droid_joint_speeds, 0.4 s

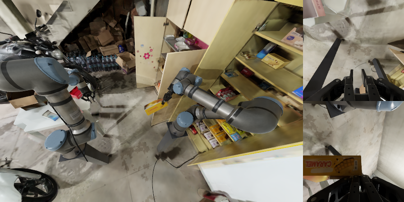R joints -66 -57 -136 -92 139 -231, 155 -284 438, -47 61 -64, -74 12 66, 2. L joints -78 -107 -116 -71 83 -18, 422 350 221, -37 -21 -91, 52 -85 -1, 24. Camera -274 -24 1078, 57 -21 -79, -21 -97 11

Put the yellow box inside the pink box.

[0.00, 0.00, 0.01, 0.00, -0.01, 0.01, 1.00, 0.00, 0.00, 0.00, 0.00, 0.00, 0.00, 0.72]
